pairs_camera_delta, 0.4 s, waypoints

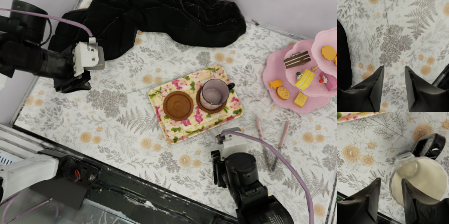R 155 149 629, -10 -36 93, 98 -19 3, 32. L -213 -83 571, 56 9 82, 17 96 -21, 30. Camera 765, 0 -21 -98

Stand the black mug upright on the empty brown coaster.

R: position x=-1 y=+0 z=+15 rotation rx=+0.2 ry=-0.1 rz=+0.1 grip=+1 | L: position x=+0 y=+0 z=+0 rotation rx=-0.1 ry=+0.0 rz=+0.0 grip=+1
